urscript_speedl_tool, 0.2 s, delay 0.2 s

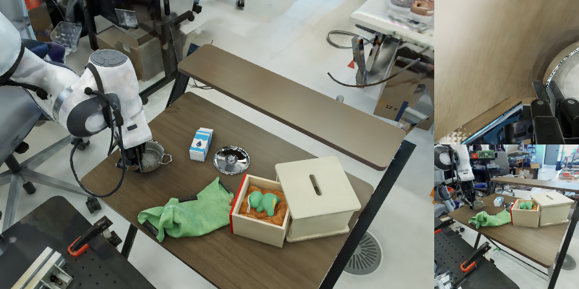R -205 778 595, 0 100 -1, 29 1 96, 7. Camera 805, 0 76 65, 100 0 0

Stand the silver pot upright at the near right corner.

speedl(in_tool([-0.172, -0.102, -0.168, -0.03, -0.01, -0.06]), a=5)
rq_move(255)
